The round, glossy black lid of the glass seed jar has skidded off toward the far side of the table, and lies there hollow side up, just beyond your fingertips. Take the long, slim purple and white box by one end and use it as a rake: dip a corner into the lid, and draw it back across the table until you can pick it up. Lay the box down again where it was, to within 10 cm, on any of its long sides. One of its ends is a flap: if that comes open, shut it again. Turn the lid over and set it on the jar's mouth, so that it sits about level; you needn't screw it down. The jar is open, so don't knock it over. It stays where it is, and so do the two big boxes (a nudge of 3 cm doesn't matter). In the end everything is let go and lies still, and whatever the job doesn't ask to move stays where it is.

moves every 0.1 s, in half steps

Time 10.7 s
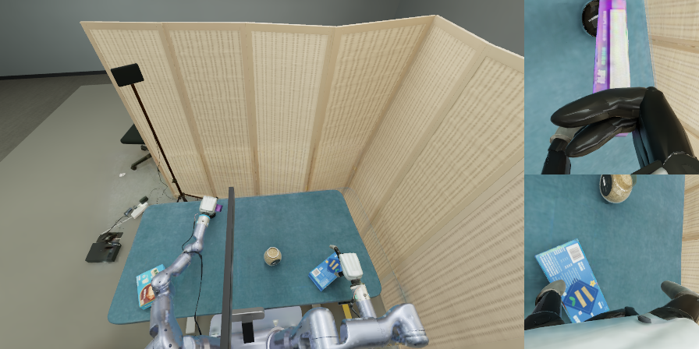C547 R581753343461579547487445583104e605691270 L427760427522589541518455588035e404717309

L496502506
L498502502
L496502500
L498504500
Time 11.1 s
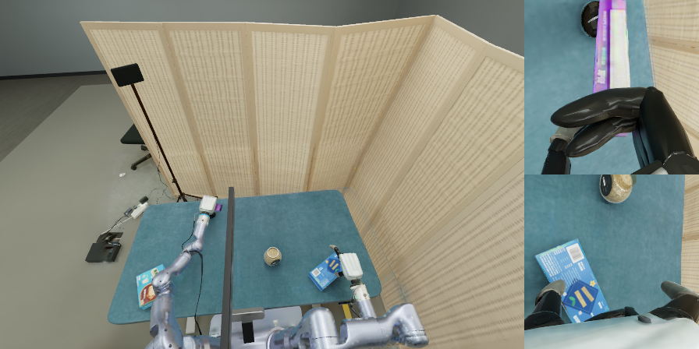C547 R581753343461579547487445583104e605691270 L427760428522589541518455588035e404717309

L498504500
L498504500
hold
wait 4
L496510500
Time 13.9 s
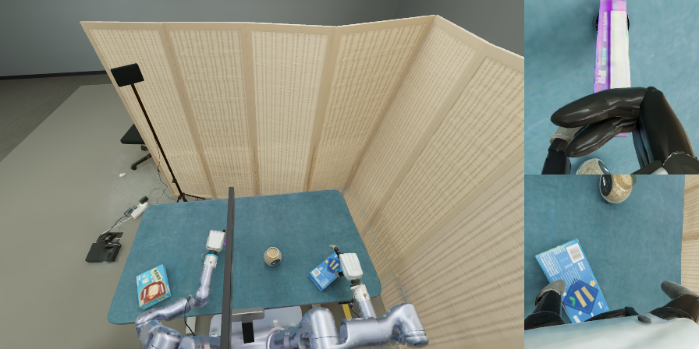C547 R581753343461579547487445583104e605691270 L443771379522589541517456588035e392734280

L519494441e496504482
L509494465
L501468488
L500442498
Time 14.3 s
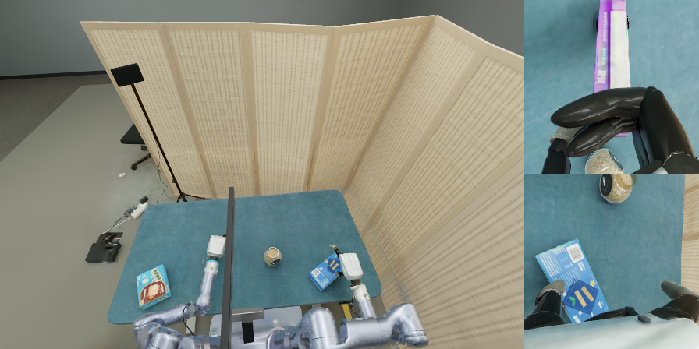C547 R581753343461579547487445583104e605691270 L444768372521589540518456588035e391734279

L500436502
L500450504
L498472504
L500486502
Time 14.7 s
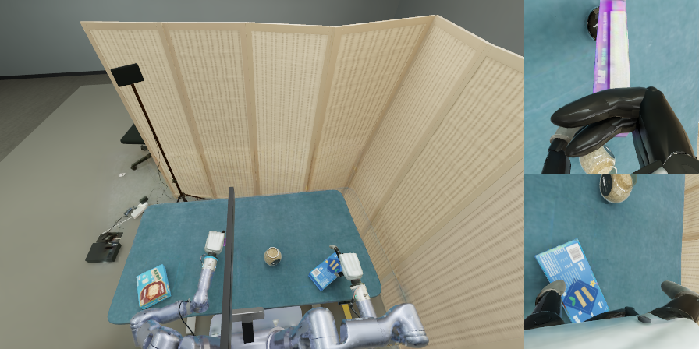C547 R581753343461579547487445583104e605691270 L444760373522589540517456588035e389731280

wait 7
L502502498500502502490
L504504494501502506490
L514516479505508514490
L521528468506514521490
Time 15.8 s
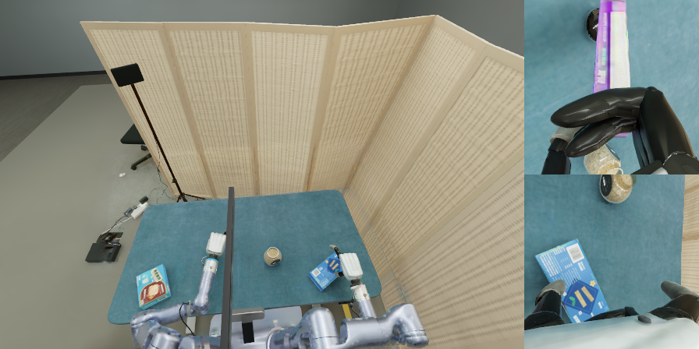C547 R581753343461579547487445583104e605691270 L446761370517589543524454586035e389732279

L526542458506518529490
L530544454507520533490
L532544453507522535490
L530544452507520535490
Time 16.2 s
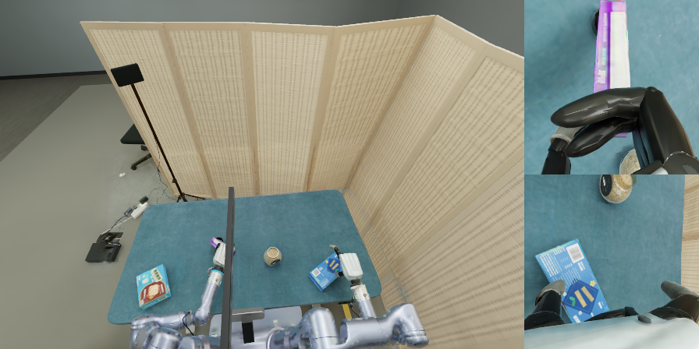C547 R581753343461579547487445583104e605691270 L452768362502589546546458578035e389733277

L530544452509520533490
L530544452509520533490
L530542452509520535490
L530542452507520533490
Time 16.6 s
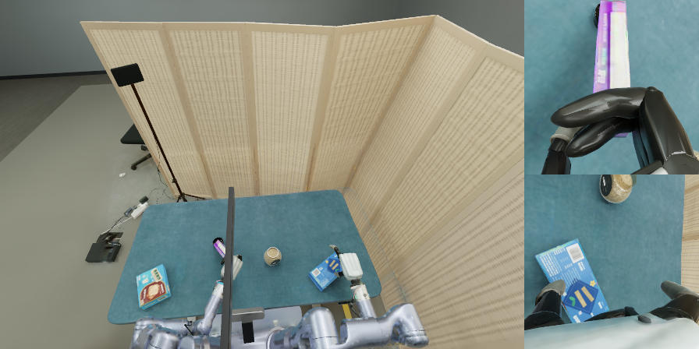C547 R581753343461579547487445583104e605691270 L458776352489584553566467567035e391735276

L530542452507520533490e513508507
L530542452509520533490e515510507
L534540453509522533490
L534542453509522533490
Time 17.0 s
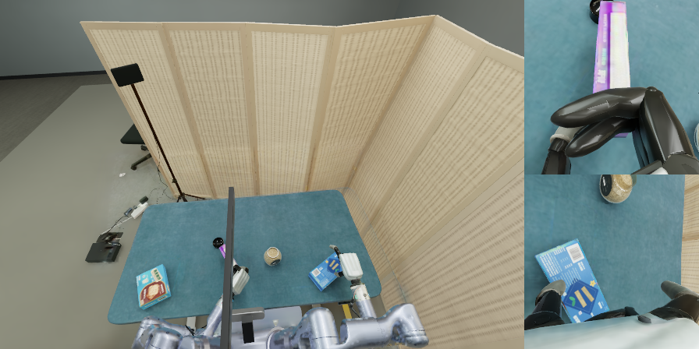C547 R581753343461579547487445583104e605691270 L464784343477576561582481554034e394737277

L530542456507520531490
L527540462506518527490
L516528477505510516490
L509528487501506508490
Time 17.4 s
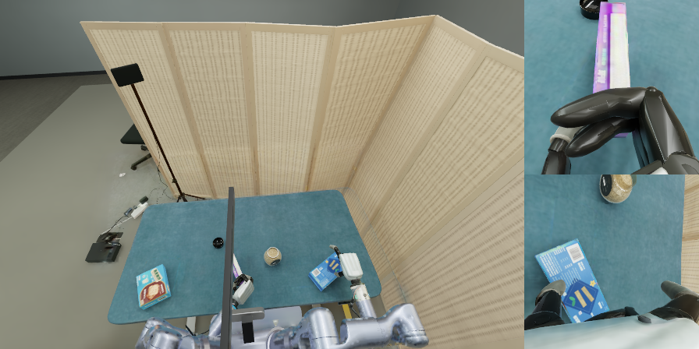C547 R581753343461579547487445583104e605691270 L469791337473569567589492545034e397739277

L505530490501502506490
L505530492501502506490
L504518494
L500516498
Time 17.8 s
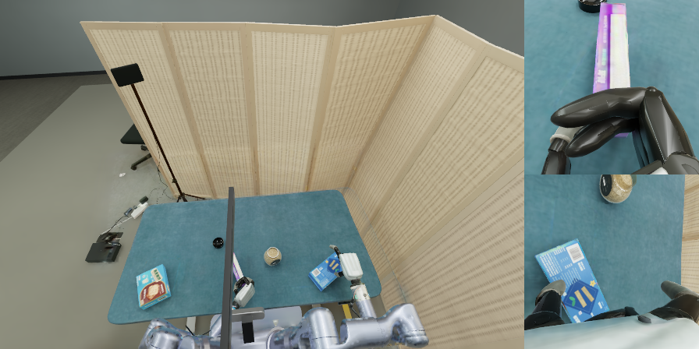C547 R581753343461579547487445583104e605691270 L469795336472568567590494544034e399741276

L500516500
L498516500
L500514498
L500516498
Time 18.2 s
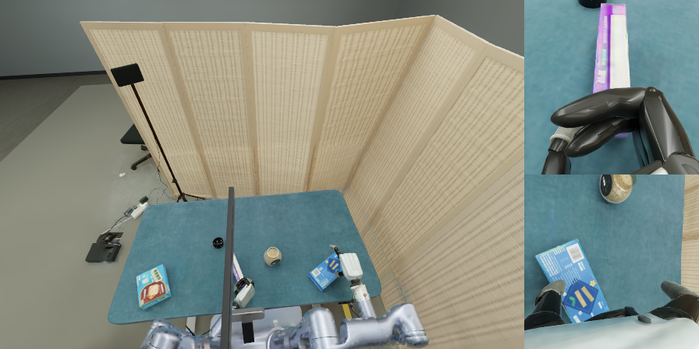C547 R581753343461579547487445583104e605691270 L469798336472568567590494544034e401742276

L500510498
L498508500
L498510500
L498508498
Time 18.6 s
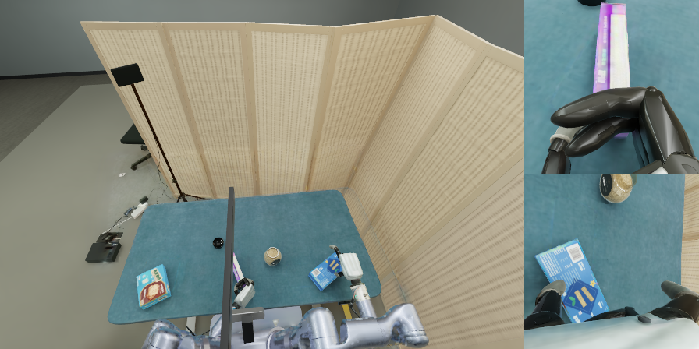C547 R581753343461579547487445583104e605691270 L469799336472568568590494544034e402742276

L498506498
L498506498
L498506498
L498504500
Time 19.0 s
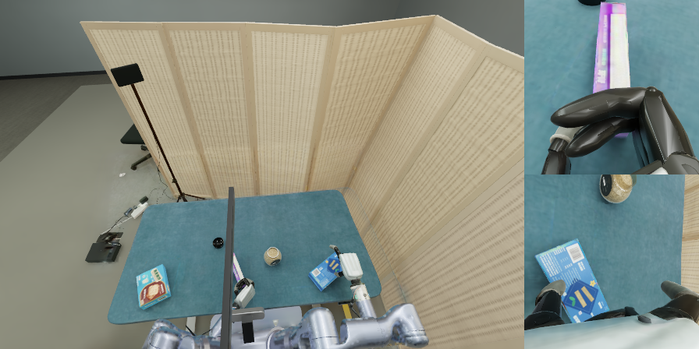C547 R581753343461579547487445583104e605691270 L469800336472568568590494544034e402742275

hold
hold
L500502500500500500540
L500502500500500500540
L500498500500500500535
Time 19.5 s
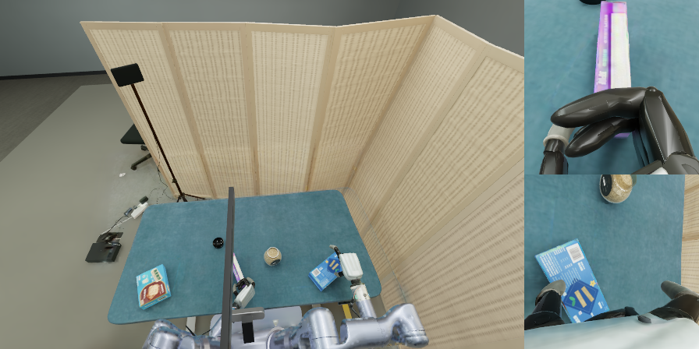C547 R581753343461579547487445583104e605691270 L469800336471568568590494544062e402742275

L500494500500500500513
L500484500500500500507
L500478500
L497458506498498496505
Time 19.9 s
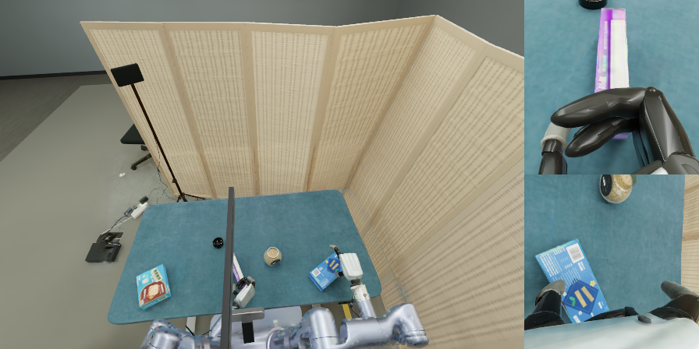C547 R581753343461579547487445583104e605691270 L469797335471568568590494544068e401742276

L493442511495496494500
L479452530489486485507
L472472546486480477506
L465482555484478475508
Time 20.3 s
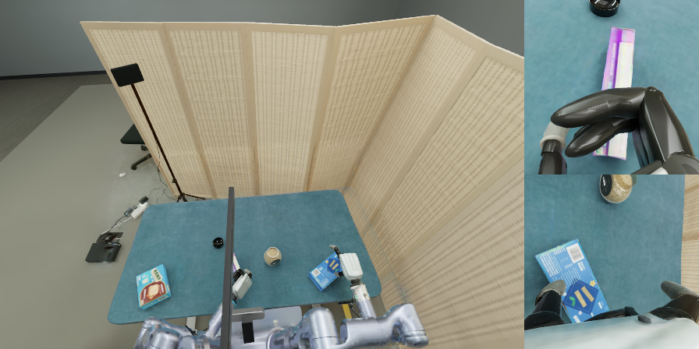C547 R581753343461579547487445583104e605691270 L465789341473576560584489553072e395738277

L465484557482478474507
L465484557482476474508
L465484557482476474507
L465486557482476474508
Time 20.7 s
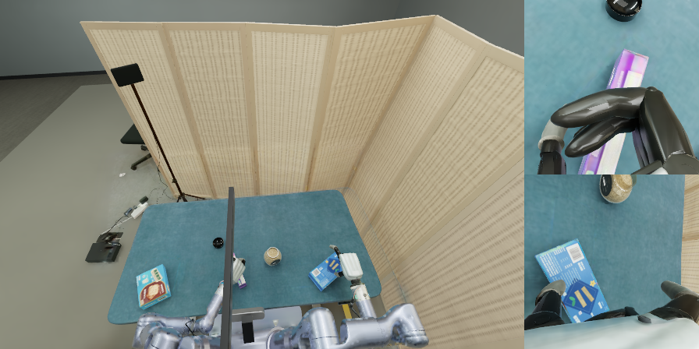C547 R581753343461579547487445583104e605691270 L457787353480589542569482570079e392734280

L465486559482476474507
L467488557482476474508
L465488557484476475506
L465500557484476473505
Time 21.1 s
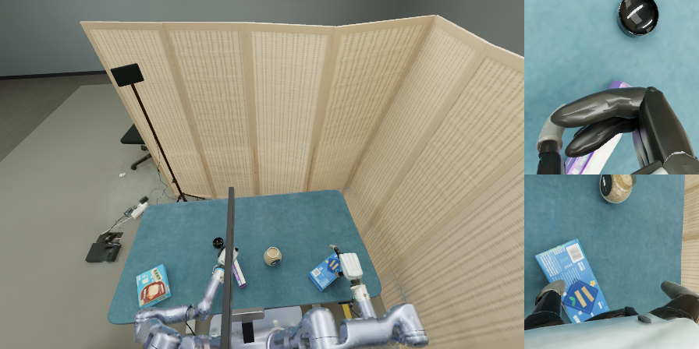C547 R581753343461579547487445583104e605691270 L449786365492596527551481584085e391731283

L465512559482476472500
L461522559482476476500e503482532
L463522561482476476500
L463522561482478476500
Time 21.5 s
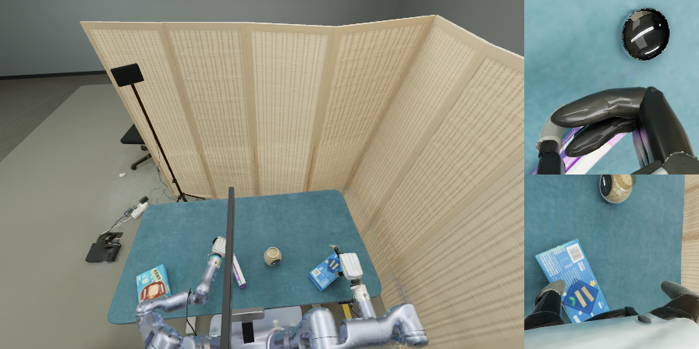C547 R581753343461579547487445583104e605691270 L442791376507599513532485594085e391728289

L463522561484476475500
L463522557484478477500
L470518550486482479500
L476512540489486485500
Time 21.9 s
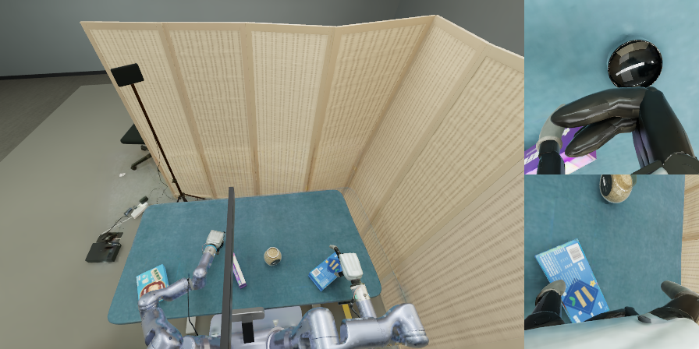C547 R581753343461579547487445583104e605691270 L435795386522597504516492598085e393726294

L481510531491488489500
L488508527493490489500
L488506523495492492500
L488504519497494494500
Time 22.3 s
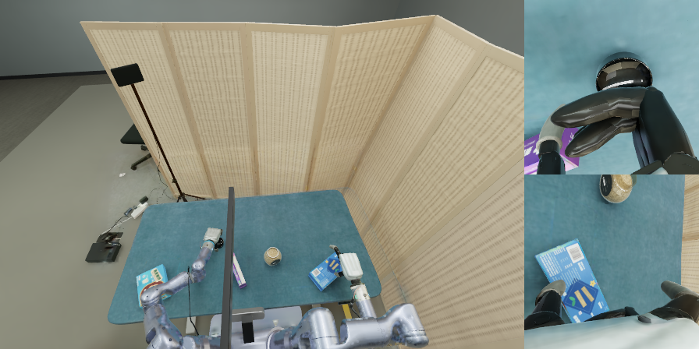C547 R581753343461579547487445583104e605691270 L432797390528596501509497600085e395724298

L493502515497494494500
L493502515497494494500
L495500512
L493500511498498498500
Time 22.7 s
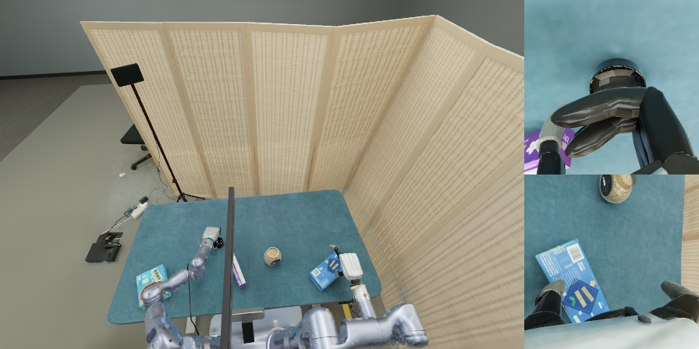C547 R581753343461579547487445583104e605691270 L431798393532595499505499600086e396723299

L495502512498496496500
L493502511498496496500
L497502506e503490510
L502498504
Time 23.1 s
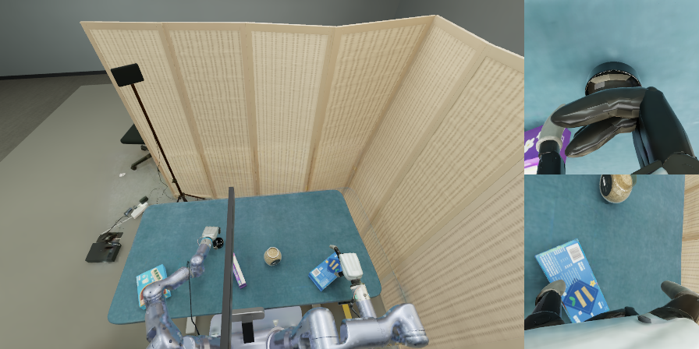C547 R581753343461579547487445583104e605691270 L430799394535594499503500600086e397722301

L500498504
hold
hold
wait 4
L500512500
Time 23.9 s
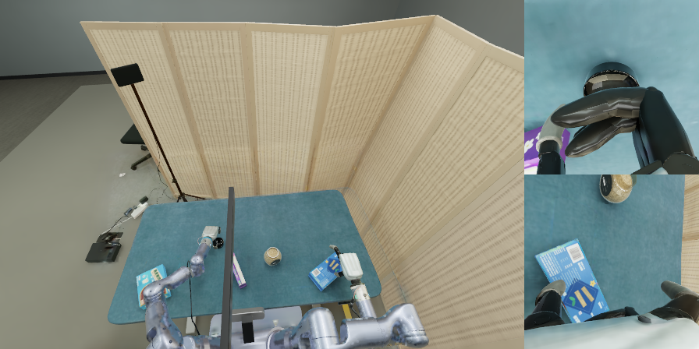C547 R581753343461579547487445583104e605691270 L430799395534594499503500600086e397722301

L500524500
L500536498
L498542498
L496532498
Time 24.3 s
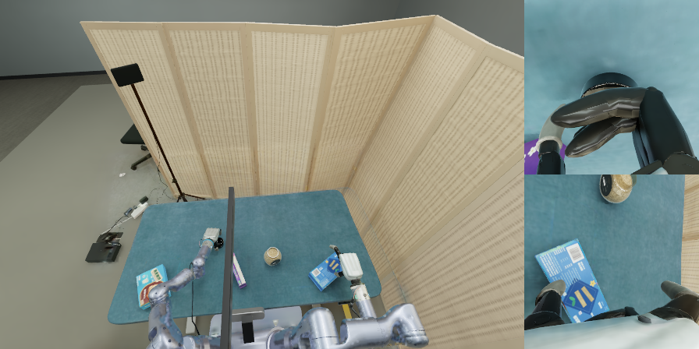C547 R581753343461579547487445583104e605691270 L430805395534594499504500600086e401726300

L496520498
L496508500500500500460
L498504498500500500460
L498502500500498500479
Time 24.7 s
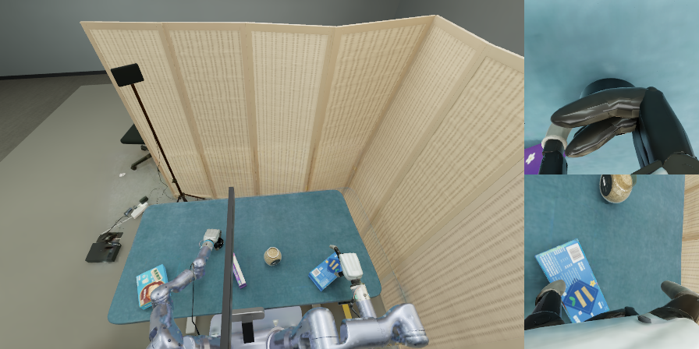C547 R581753343461579547487445583104e605691270 L430807395534594499504500600063e402727300

L498502500500498500487
L498492500500500500487
L498484500500500500487
L498456500
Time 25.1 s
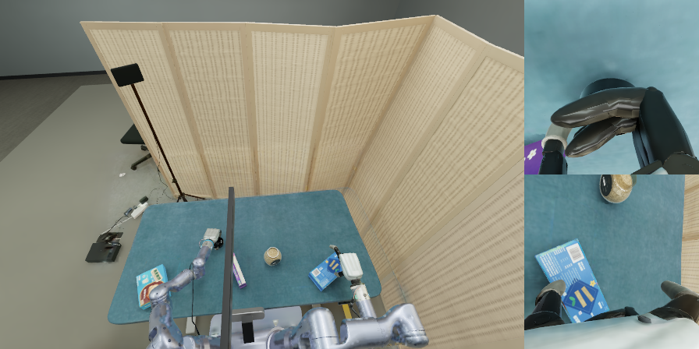C547 R581753343461579547487445583104e605691270 L430805394534594499504500600063e400725300

L496432500
L496418502e460430523
L498418502e466426523
L500442502
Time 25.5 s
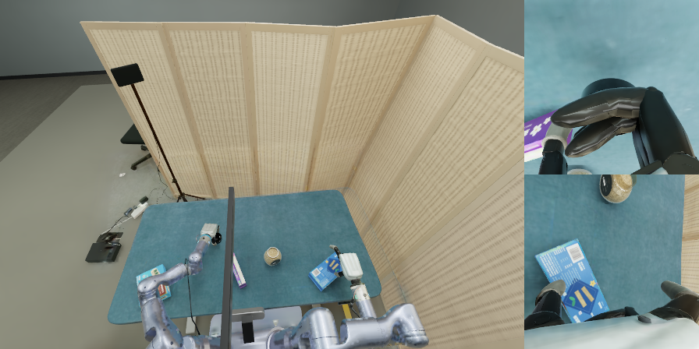C547 R581753343461579547487445583104e605691270 L430790395534594499503500600063e393714303

L500466500
L500488498
L502496500
hold
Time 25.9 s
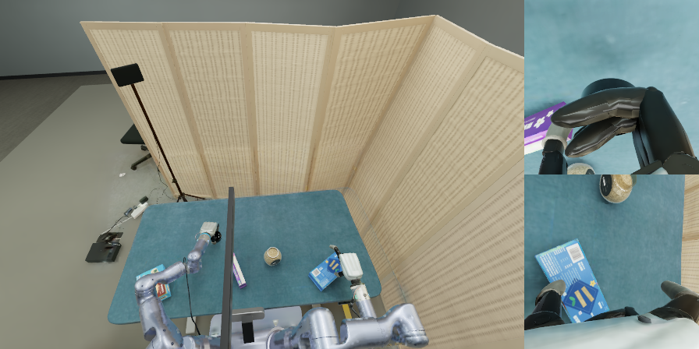C547 R581753343461579547487445583104e605691270 L430787394534594499504500600063e392711304

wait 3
R492498503500498502500 L504496498498500496490
R483498507499496506500 L506492497497498492490
R460494517497492514500 L515478493494498479490
R442490525496488518500 L525468490493498469490
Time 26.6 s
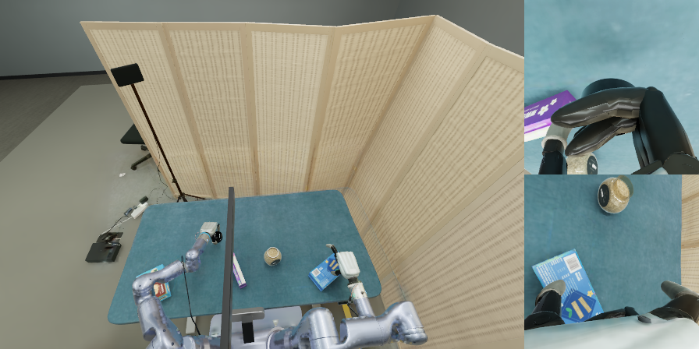C547 R577752344456578545488446583104e605691271 L432786393541591497503502600063e391709304

R433488530498486520495 L525464488491496463490
R433488530498486520495 L525464484489496461490
R431488530496486522500 L525462486489496461490
R433488530496488522500 L527462486489496459490
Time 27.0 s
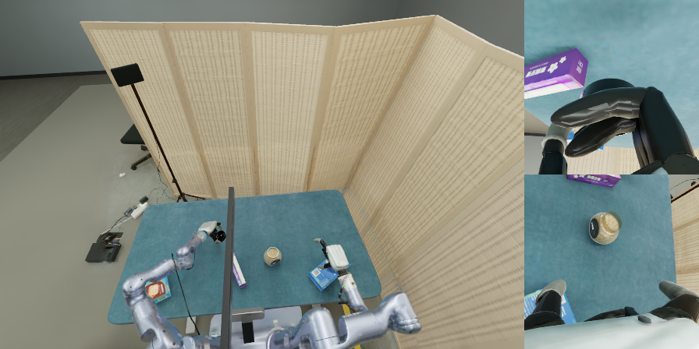C547 R562750351440570537488446583102e604692278 L438778390567574491502510599063e386703302

R433490530496488520500 L527462484489496459490
R433490528498486522500 L523464486489494461490
R431488528498486522495 L523464488489494463490
R431490528496488520495 L523466486489496463490
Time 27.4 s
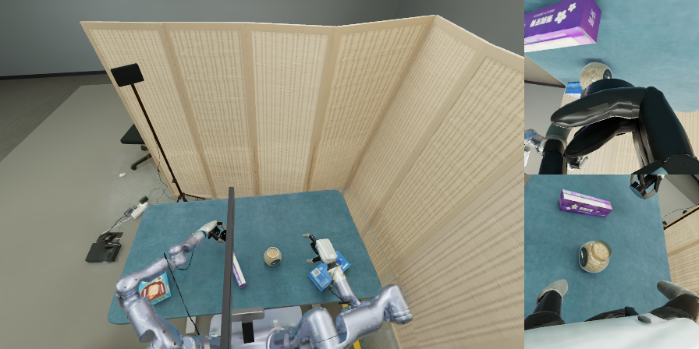C547 R549748357427561530488446583098e602695284 L445771387585551489502518598063e383698300

R430492524496488520500 L525466486491496461490
R428494520498488520500 L527464486491496461490
R428496518498488518500 L529470486489496461490
R428496520496488518500 L527474488489496463490
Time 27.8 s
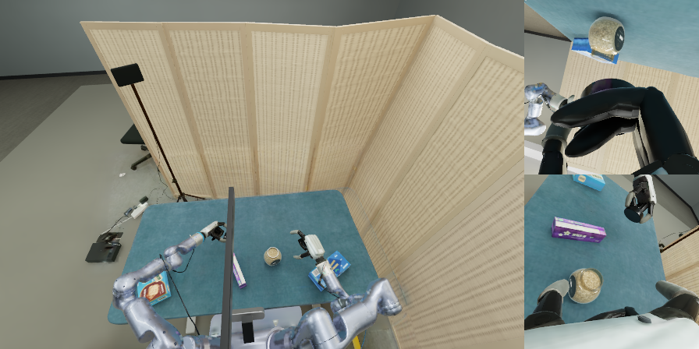C547 R534747361417551522488446583096e599700291 L451764384596524489505524597063e382696300

R428496520496488518500 L533474487489496461490
R428494520496488520500 L535476487489496461490
R428494518498488520500 L535478485491496461490
R428496518498488518500 L531478485491496461490e499536490
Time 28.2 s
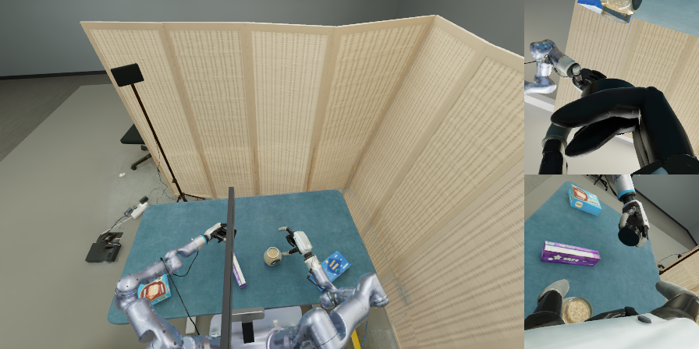C547 R520746364409540513489446583096e594706297 L458759381599496491510529595063e383699300

R426496518496488518500 L531478487489496461490
R428494520496488518500 L533478487489496461490
R428494520496488520500 L533476485489496461490
R428496518498488520500 L533478485489496461490
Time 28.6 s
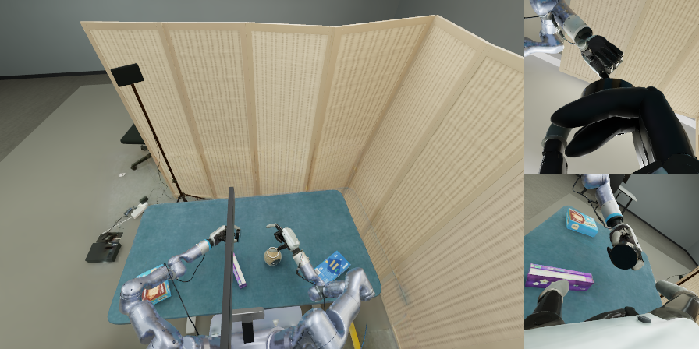C547 R506745368404527504489446584096e586713304 L466754378595468495517533593063e384707298

R428496516498488518500 L531476489489496461490
R437496515499490514500 L529480488491496465490
R455496512499494510500 L519486492494496475490e507538485
R465496509497494510500 L514488495496496482490e505532484
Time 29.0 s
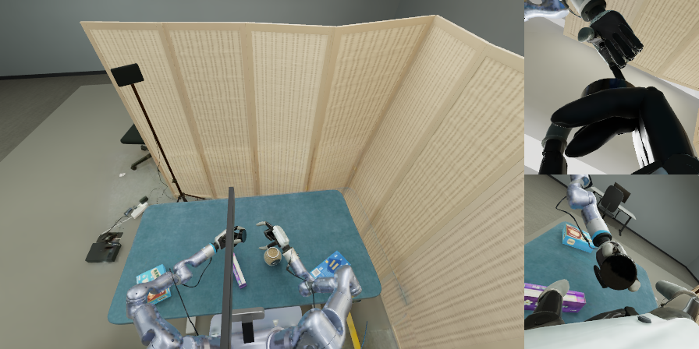C547 R495745371402518498488446584096e579718308 L471751376586448499522534591063e386714297

R467496509497494510500 L510490497495496484490
R469498507499496508500 L510492495495498484490
R475498506499498506500 L508490495497498488490
R482498504500498504500 L506494497497498490490
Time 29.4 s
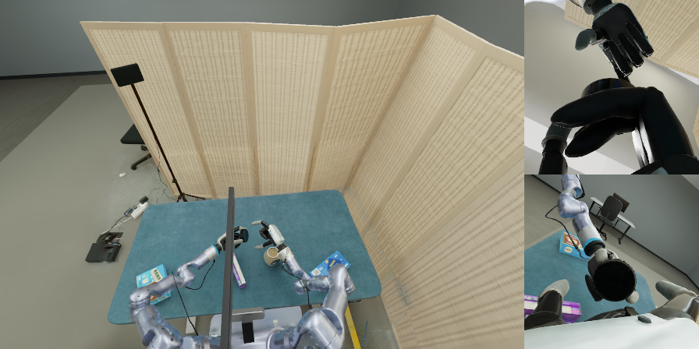C547 R489744372401513495489447584096e575721310 L474749375581441502524535591063e388718295

R486498505500498504500 L504494498497498492490
R490500503 L502496500
R490498503500498504500 L500496500498500496490
R490498505 L504496498499500494490
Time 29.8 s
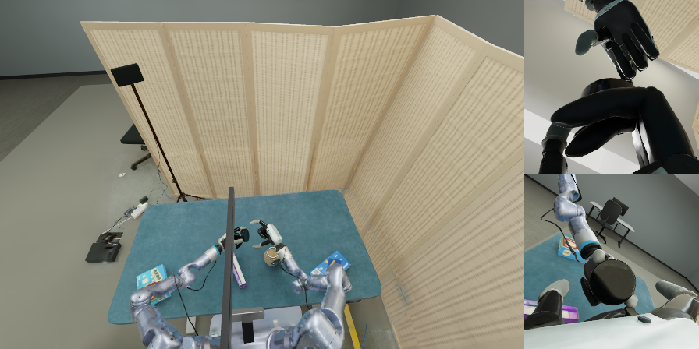C547 R487744373401511494489447584096e573722311 L474748375578438503525535590063e388719295

R486498505500498504500 L504496498501500494490
R488498503 L504496498501498494490
R494498501
hold
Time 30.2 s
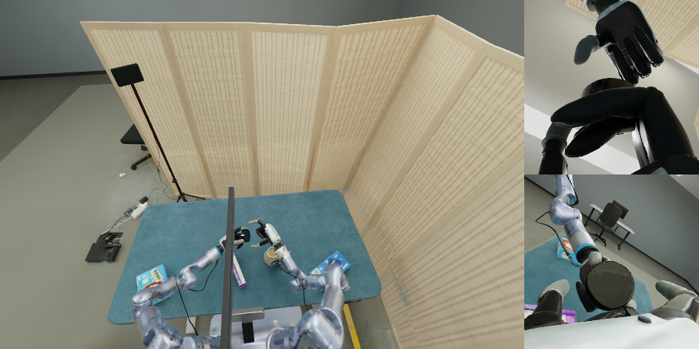C547 R485744373401510493489447584096e571723311 L475748374577436503525534590063e389720295

hold
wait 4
R494504499
R488506501
R482508500
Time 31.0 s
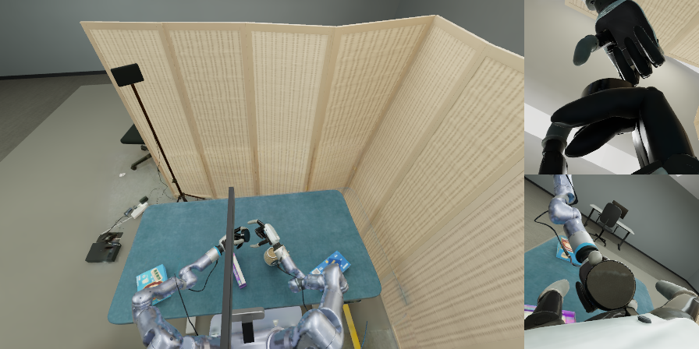C547 R484745373401509493489447584096e570723311 L475748374576435503525534590063e389720295

R482508502
R482508500
R486508501
R486508501
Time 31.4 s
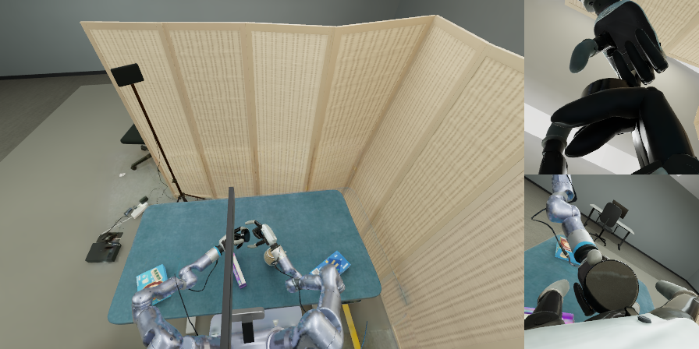C547 R481746374401510493489447584096e567725312 L475748374576435503525534590063e389720295

R492504501
R490504501
R490506503
R492504499500498500460
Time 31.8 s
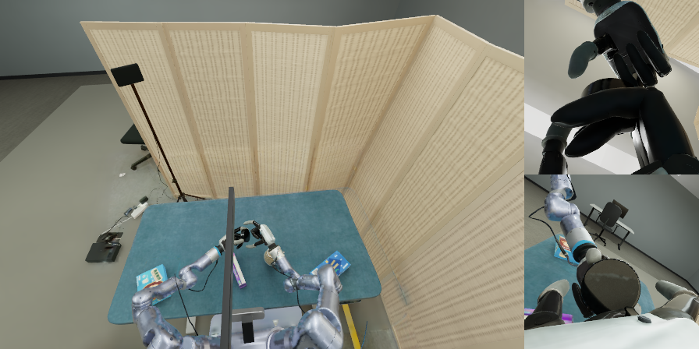C547 R479747374401509493489447584084e565726312 L475748374576435503525534590063e389720295

R496502500500498500460
R498500500500500500476
R500500500500500500487
R500500500500500500487
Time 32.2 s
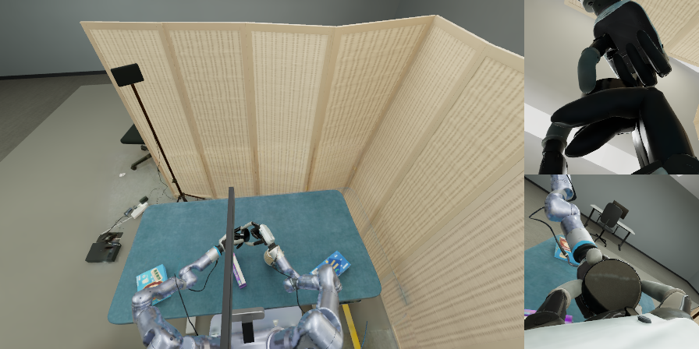C547 R478747374401509493489447584062e565726312 L475748375576435504525534591063e389720295

R500500500500500500487
L500502500500502500537
L500502500500502500537
L498502500500500502523
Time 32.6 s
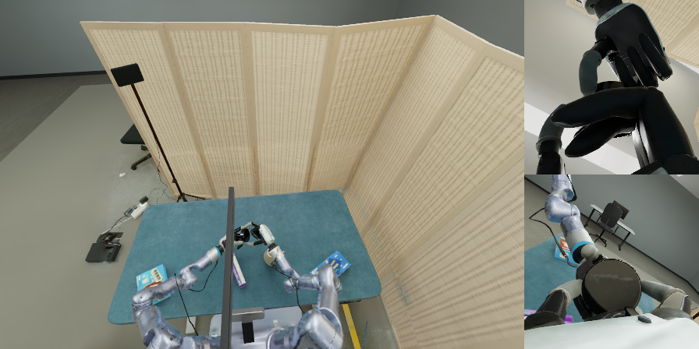C547 R478747374401509492489447584062e565726312 L475748374576435503526535590087e389720295

L492500503500498500505
R504498498 L488502503
R508498499500500498490 L486502505
R522496498499500490490 L471510506
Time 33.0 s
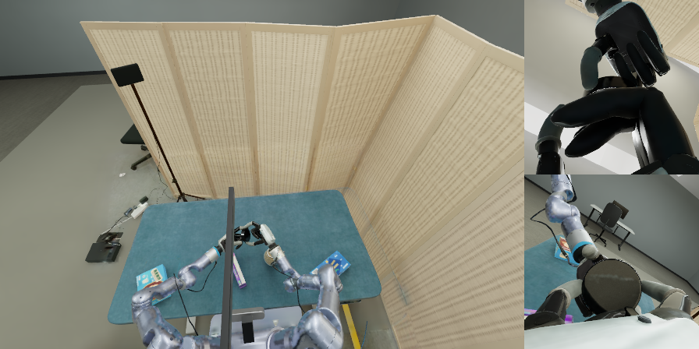C547 R480747374401511493488447584062e567725312 L473749374576435504526535590089e389720295

R535498495497500486490 L457514506
R547510496496502478490 L455514504
R549522494495502467490 L460510503
R549532494493500463490 L460506501
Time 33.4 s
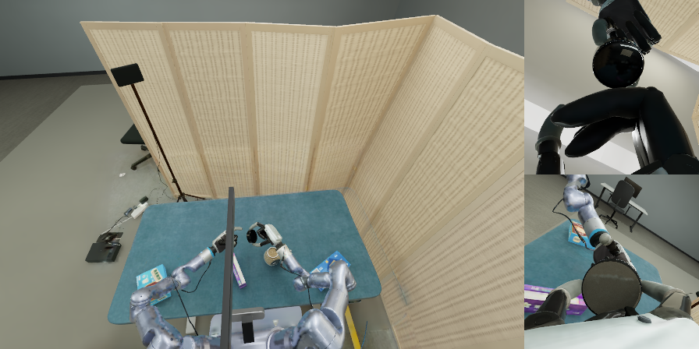C547 R488748373404528493479451585062e576715312 L465751375576435504525535590089e388718295

R547538496493500461490 L458506500
R543544494491502459490 L458504500
R543542494491502459490 L456504500
R543542494491502459490 L456500498
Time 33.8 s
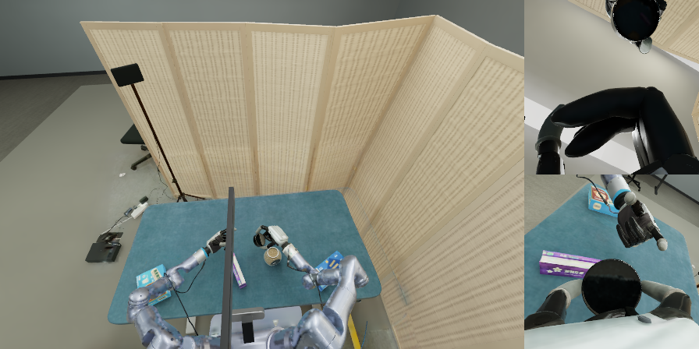C547 R497756372417555492468463587062e583703312 L457751375576435504525535590089e386717295

R543540496493502459490 L454500496
R541540493491500461490 L454502496
R543540494491500461490 L454502496
R541540493491502461490 L460500497
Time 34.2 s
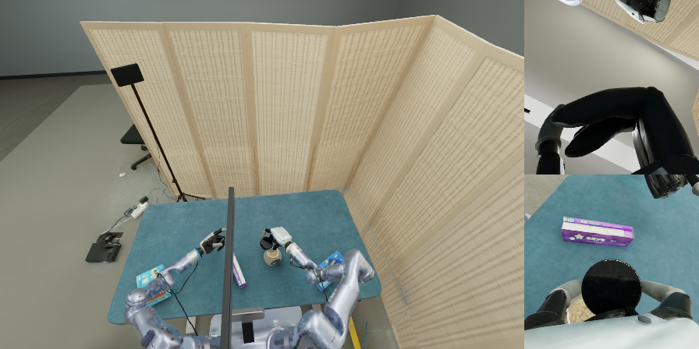C547 R505764371436576490459477588062e584693313 L449752374576435504525535590089e385716294

R541540491491502461490 L462500499
R525524494494502477490 L478500498
R516524497496502482490 L482500498
R516532495496500476490 L482500498
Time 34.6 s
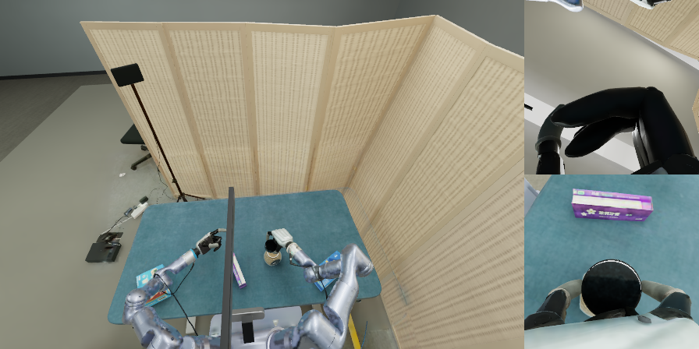C547 R510770370452587488457488589062e581687316 L445752373576435503525534590089e385716293

R516530495496500478490 L478500500
R510518497497502488490 L488500499
R506516499497502490490 L494500497
R502520498497500488490 L492500499
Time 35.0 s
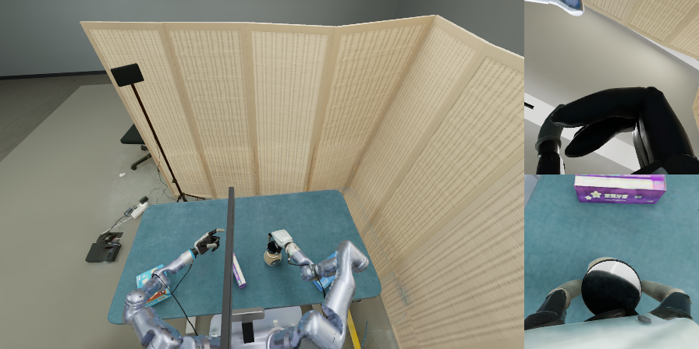C547 R512774370461591487456495590062e577685318 L443752373576435503525534590089e385716293

R500520496497500490490 L492500501
R502518496497500492490 L492500501
R504516498499500492490 L494500499
R502512498499500494490
